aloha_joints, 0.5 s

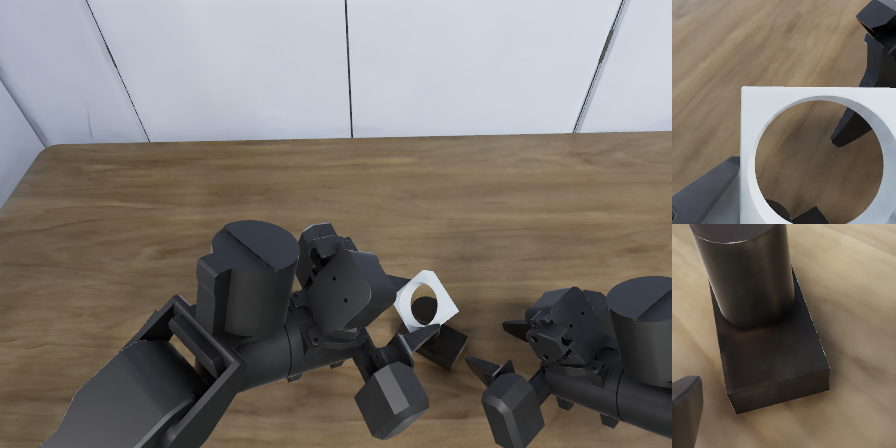R joints 37 39 27 -22 -9 1, 193 -69 56, 56 62 -55, 69 -72 -10, 64. L joints -41 42 41 -22 17 15, 181 26 157, 47 -80 -37, -88 -46 -13, 42. Camera -65 62 556, 66 8 -75, 5 -100 -6
[-0.719, 0.730, 0.711, -0.378, 0.304, 0.263, 0.49, 0.653, 0.674, 0.474, -0.393, -0.150, 0.020, 0.74]

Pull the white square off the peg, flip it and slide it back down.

[-0.833, 0.541, 0.251, 0.447, 0.191, -0.280, 0.00, 0.643, 0.528, 0.508, -0.350, -0.303, 0.879, 0.82]
